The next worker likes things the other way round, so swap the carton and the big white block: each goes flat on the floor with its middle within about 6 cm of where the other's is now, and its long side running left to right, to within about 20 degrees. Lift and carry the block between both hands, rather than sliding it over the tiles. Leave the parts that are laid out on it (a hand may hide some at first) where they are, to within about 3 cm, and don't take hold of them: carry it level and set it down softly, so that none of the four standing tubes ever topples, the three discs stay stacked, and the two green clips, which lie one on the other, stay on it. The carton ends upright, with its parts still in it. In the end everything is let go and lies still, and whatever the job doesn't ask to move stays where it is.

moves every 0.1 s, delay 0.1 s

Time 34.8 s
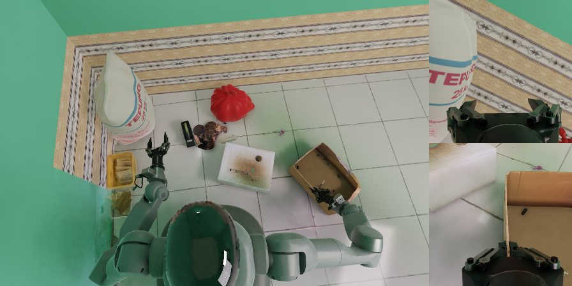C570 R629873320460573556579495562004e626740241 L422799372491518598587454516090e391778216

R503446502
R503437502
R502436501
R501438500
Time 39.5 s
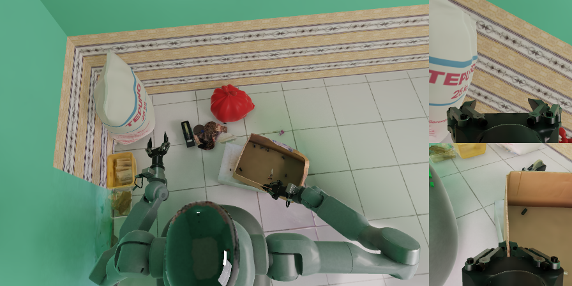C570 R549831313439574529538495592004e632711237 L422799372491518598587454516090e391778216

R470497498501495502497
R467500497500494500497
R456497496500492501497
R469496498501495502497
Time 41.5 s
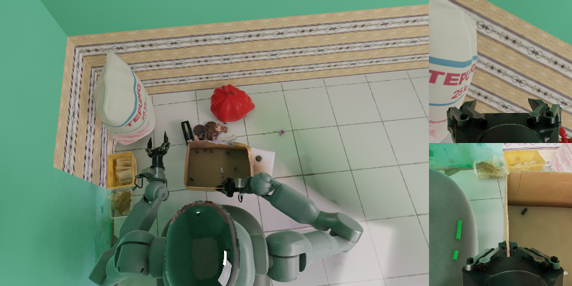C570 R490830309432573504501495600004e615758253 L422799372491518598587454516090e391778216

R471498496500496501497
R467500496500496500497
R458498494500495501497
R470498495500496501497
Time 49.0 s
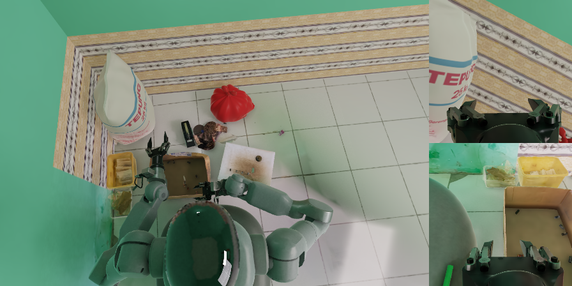C570 R464841305431573498493495600047e598771268 L422799372491518598587454516090e391778216

hold
hold
hold
hold
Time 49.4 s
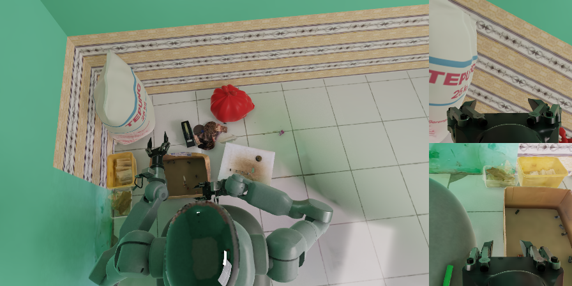C570 R464841305431572499493495600047e598771268 L422799372491518598587454516089e391778216

hold
hold
hold
hold
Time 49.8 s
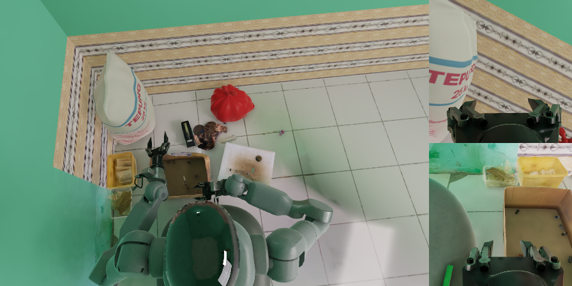C570 R464841305431572499493495600047e598771268 L422799372491518598587454516089e391778216

done
